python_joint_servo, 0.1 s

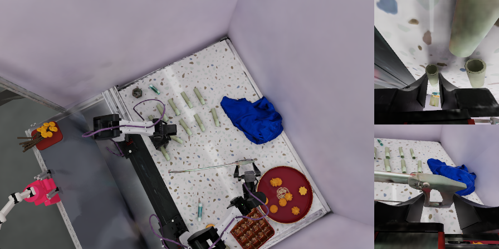R joints 1 107 62 29 -61 -25, 466 -154 172, 45 88 -13, 88 -42 21, 70. L joints -27 86 40 -50 13 -116, 155 144 19, -18 -16 -97, 98 -2 -18, 25. Camera 219 -13 1434, 9 13 -99, 84 -54 0
right.servo_j([0.020, 1.864, 1.090, 0.513, -1.065, -0.442])
right.gripper.move(0.070)
left.servo_j([-0.474, 1.496, 0.705, -0.867, 0.226, -2.028])
left.gripper.move(0.025)

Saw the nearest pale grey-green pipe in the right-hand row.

right.servo_j([0.020, 1.864, 1.090, 0.513, -1.065, -0.443])
right.gripper.move(0.030)
left.servo_j([-0.470, 1.492, 0.727, -0.882, 0.256, -2.020])
left.gripper.move(0.046)
